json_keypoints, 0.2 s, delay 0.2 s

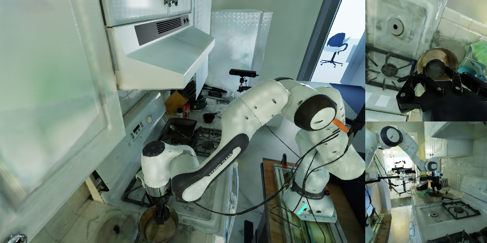R 586 304 99, 0 0 -100, -34 94 0, 68. Camera 392 683 803, 23 -81 -54, -96 -27 0
{"arm": {"points": [586.2, 303.9, 219.3, 601.1, 262.7, 99.1, 571.1, 345.9, 99.4]}}

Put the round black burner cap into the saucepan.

{"arm": {"points": [595.7, 317.3, 212.2, 602.9, 295.5, 92.0, 586.4, 340.6, 92.4]}}
